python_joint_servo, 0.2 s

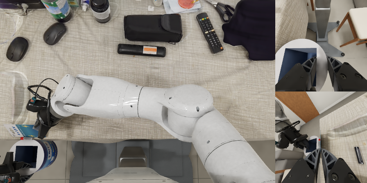R joints -47 -100 -4 -61 63 35 19, 158 326 61, -36 69 -62, 85 -2 -52, 1. L joints 34 5 52 -97 2 -21 -5, 0 379 -25, -1 -43 -91, -100 1 0, 27. Camera 153 0 849, 16 -2 -99, 0 -100 2
right.servo_j([-0.828, -1.741, -0.077, -1.071, 1.099, 0.619, 0.332])
right.gripper.move(0.001)
left.servo_j([0.592, 0.085, 0.903, -1.701, 0.041, -0.361, -0.084])
left.gripper.move(0.027)

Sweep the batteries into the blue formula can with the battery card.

right.servo_j([-0.834, -1.754, -0.087, -1.066, 1.098, 0.619, 0.340])
right.gripper.move(0.000)
left.gripper.move(0.000)
